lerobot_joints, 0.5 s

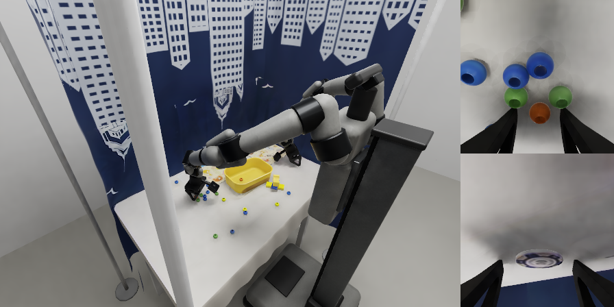R joints -71 27 -112 -71 72 65 -13, 288 -311 13, -36 -37 -86, 72 -69 0, 65. L joints -56 38 -73 -55 -50 -38 -39, 484 285 15, 9 5 -99, -45 89 0, 40. Camera -187 735 772, 59 -60 -55, -72 -70 0
{"right_j1.pos": -71.2, "right_j2.pos": 27.1, "right_j3.pos": -111.9, "right_j4.pos": -70.7, "right_j5.pos": 72.4, "right_j6.pos": 65.4, "right_j7.pos": -12.8, "right_grip.pos": 72, "left_j1.pos": -56.5, "left_j2.pos": 37.8, "left_j3.pos": -72.5, "left_j4.pos": -55.2, "left_j5.pos": -50.0, "left_j6.pos": -38.2, "left_j7.pos": -38.5, "left_grip.pos": 44}

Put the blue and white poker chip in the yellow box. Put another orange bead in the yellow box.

{"right_j1.pos": -71.3, "right_j2.pos": 27.4, "right_j3.pos": -111.9, "right_j4.pos": -70.8, "right_j5.pos": 72.5, "right_j6.pos": 65.2, "right_j7.pos": -12.3, "right_grip.pos": 32, "left_j1.pos": -56.4, "left_j2.pos": 37.8, "left_j3.pos": -72.5, "left_j4.pos": -55.2, "left_j5.pos": -50.1, "left_j6.pos": -38.2, "left_j7.pos": -38.5, "left_grip.pos": 9}
